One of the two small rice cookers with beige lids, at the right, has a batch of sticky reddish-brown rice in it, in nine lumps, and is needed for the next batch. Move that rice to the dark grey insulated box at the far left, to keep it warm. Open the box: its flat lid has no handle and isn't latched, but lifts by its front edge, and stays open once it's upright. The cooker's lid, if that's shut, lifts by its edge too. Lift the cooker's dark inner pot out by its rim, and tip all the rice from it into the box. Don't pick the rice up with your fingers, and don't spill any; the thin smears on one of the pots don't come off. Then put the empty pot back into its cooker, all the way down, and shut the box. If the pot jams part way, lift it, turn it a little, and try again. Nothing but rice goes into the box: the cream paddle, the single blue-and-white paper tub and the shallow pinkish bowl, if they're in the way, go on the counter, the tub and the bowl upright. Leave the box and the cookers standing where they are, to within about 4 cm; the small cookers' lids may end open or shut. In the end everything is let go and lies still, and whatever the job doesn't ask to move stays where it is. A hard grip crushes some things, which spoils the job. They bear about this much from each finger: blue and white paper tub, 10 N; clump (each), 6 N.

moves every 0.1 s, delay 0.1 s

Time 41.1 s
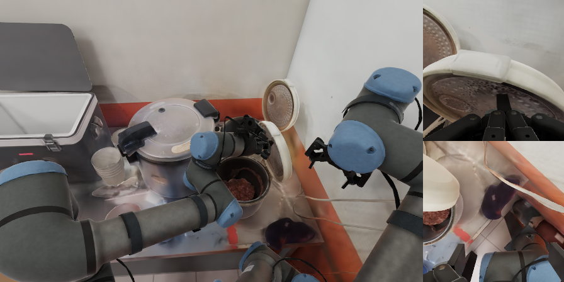C547 R582630335506600507573500432087 L557646383577546544549500413000

L515499504499501502500
L515499504
L516499504
L515499504500501501500
L509497503
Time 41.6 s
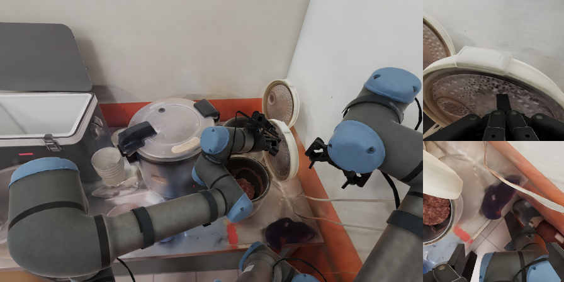C547 R582630335506600507573500432087 L563645385577547543548500413000

L503495501
L492488498
L485480496
L480475494
L480476495
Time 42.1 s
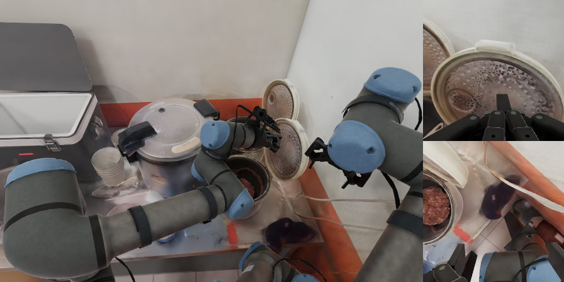C547 R582630335506600507573500432087 L563640385577548542548500412000

L487485496
L495494499
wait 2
L500501500499499500500
L498503499497498500500
L496507498493496501500
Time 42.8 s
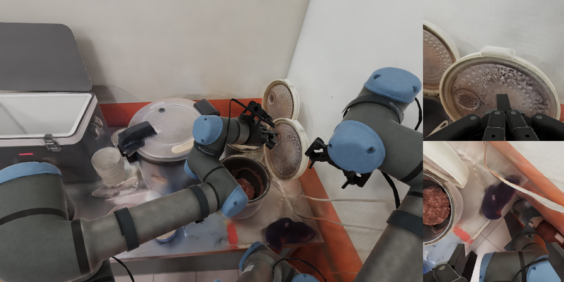C547 R582630335506600507573500432087 L558635383577548542548500412000

L494510496489493502500
L492513495486490502500
L489515494484488502500
L486518493482486503500
L483520492481484504500
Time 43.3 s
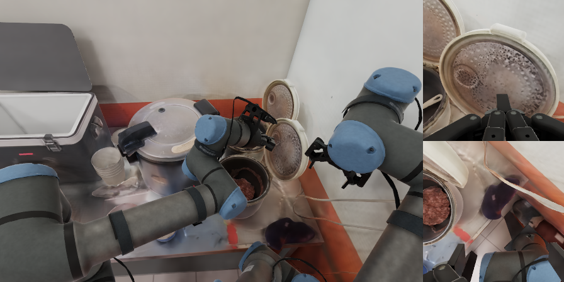C547 R582630335506600507573500432087 L555641381570558542560484422000

L481521491480481504500
L478521490480479504500
L474523489480477505500
L471522488481476505500
L469521487483475505500
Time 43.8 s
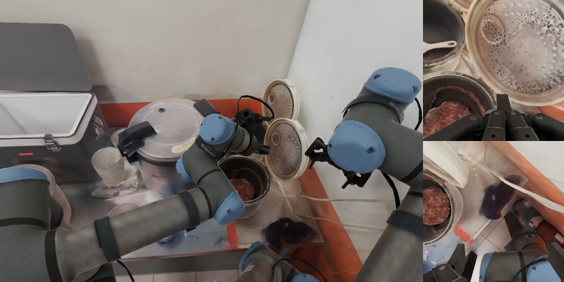C547 R582630335506600507573500432087 L547651377554574540580469449000

L468520487484475506500
L466518487486474506500
L465515488488474506500
L464513487490475506500
L465512488492476506500
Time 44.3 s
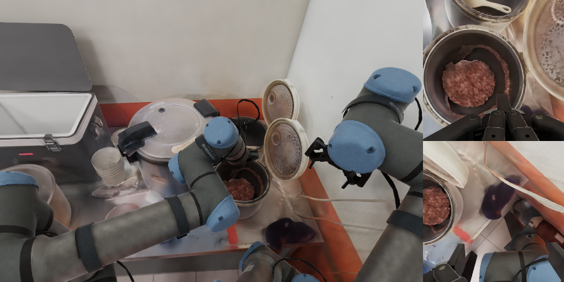C547 R582630335506600507573500432087 L532660371531587537595469494000

L466510489494477505500
L469508490496479505500
L471506491497482505500
L475504493498485504500
L480502495499487503500
